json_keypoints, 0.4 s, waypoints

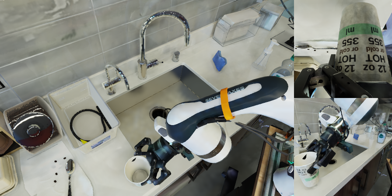R 541 336 278, 39 65 -65, -86 51 -1, 80. Camera 412 491 931, 32 -54 -78, -86 -51 0
{"arm": {"points": [493.8, 257.8, 355.6, 584.1, 310.6, 278.5, 498.1, 361.5, 277.4]}}

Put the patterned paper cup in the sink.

{"arm": {"points": [507.0, 151.8, 363.3, 595.3, 208.0, 286.2, 507.9, 256.3, 286.1]}}
